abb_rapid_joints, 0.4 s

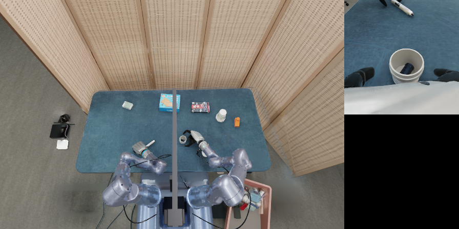R joints 40 -104 10 -66 -68 45 19, 401 -80 34, -11 83 -54, 99 14 0, 86, tips -6 82 134, -13 154 138, -23 79 97, -35 84 75, -51 82 66. L joints -55 -123 -25 -79 -5 109 56, 322 228 10, 9 -11 -99, 76 65 0, 46, tips 0 88 126, 14 130 141, 21 81 92, 35 87 77, 51 83 66. Camera -84 -2 1319, 48 2 -88, 2 -100 -1
T_ROB_R: MoveAbsJ [40.3,-104.3,9.9,-65.6,-67.6,44.7,18.9], vmax, fine, tool0;
T_ROB_R: g_MoveTo 86.4;
T_ROB_R: Set_thumb [-5.9,82.0,133.5];
T_ROB_R: Set_index [-13.4,153.5,138.0];
T_ROB_R: Set_middle [-23.3,78.5,97.2];
T_ROB_R: Set_ring [-35.5,84.4,75.2];
T_ROB_R: Set_little [-51.3,81.6,66.0];
T_ROB_L: MoveAbsJ [-54.9,-123.1,-25.3,-78.7,-4.8,109.0,55.7], vmax, fine, tool0;
T_ROB_L: g_MoveTo 45.9;
T_ROB_L: Set_thumb [-0.2,88.2,125.9];
T_ROB_L: Set_index [13.7,129.9,141.3];
T_ROB_L: Set_middle [20.6,80.8,91.5];
T_ROB_L: Set_ring [35.0,87.4,77.1];
T_ROB_L: Set_little [50.7,83.3,66.3];

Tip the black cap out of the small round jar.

T_ROB_R: MoveAbsJ [40.6,-105.1,10.1,-65.2,-67.1,44.8,18.2], vmax, fine, tool0;
T_ROB_R: g_MoveTo 84.0;
T_ROB_R: Set_thumb [-6.0,81.3,134.1];
T_ROB_L: MoveAbsJ [-56.8,-122.9,-23.6,-78.3,-7.5,108.7,53.3], vmax, fine, tool0;
T_ROB_L: g_MoveTo 44.2;
T_ROB_L: Set_thumb [-0.2,88.2,126.0];
